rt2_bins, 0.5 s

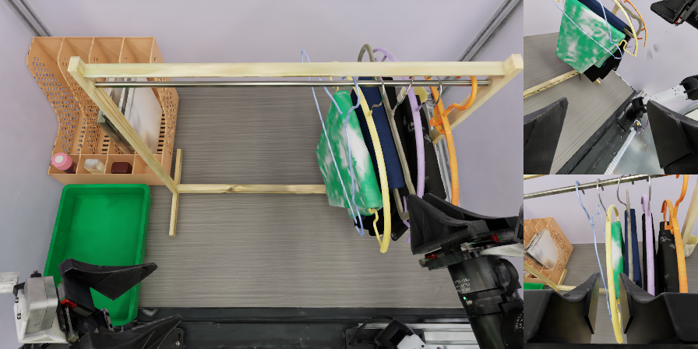R 220 -218 529, 98 18 -5, 16 -96 -23, 24. L 103 149 481, 61 -79 4, -72 -54 43, 89. Camera 85 3 970, 37 0 -93, 0 -100 0

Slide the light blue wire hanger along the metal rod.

0 168 157 125 102 119 135 191 128 128 128 128 128 128 0
